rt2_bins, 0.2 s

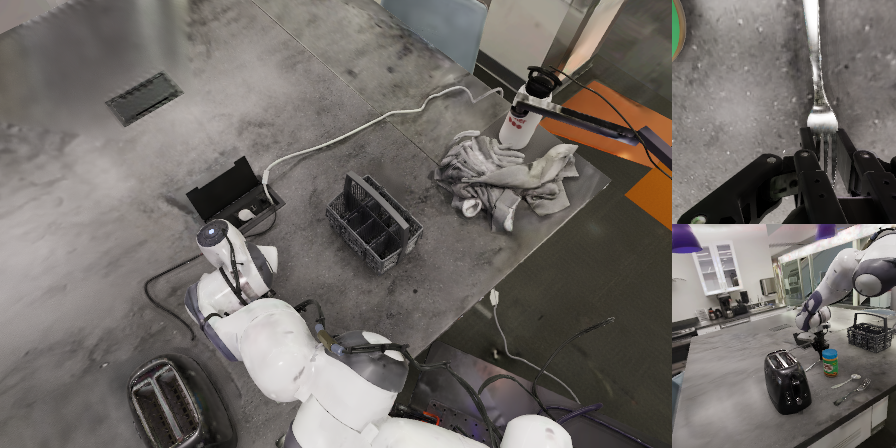R 635 -216 25, -15 -4 -99, 94 -31 -13, 21. Camera 274 85 1219, 20 -42 -89, -91 -42 -1

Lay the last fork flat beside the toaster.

0 128 129 128 128 129 128 254
